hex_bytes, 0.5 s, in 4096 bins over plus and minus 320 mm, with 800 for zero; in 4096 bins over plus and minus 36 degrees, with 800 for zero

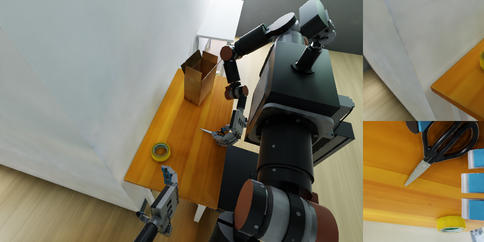R 243 910 604, -75 59 31, 52 23 82, 52, tips -99 -57 141, -115 -134 143, -79 -137 136, -53 -153 133. L -137 778 190, -87 34 35, 37 -2 93, 144, tips -104 36 147, -157 205 127, -127 221 127, -94 233 128. Camera 942, 0 79 61, 100 0 0

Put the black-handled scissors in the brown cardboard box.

7C385478D8857EA79DA2C800800800800800800800800800800800800800800800800800800022800800800800800800800800800800800800
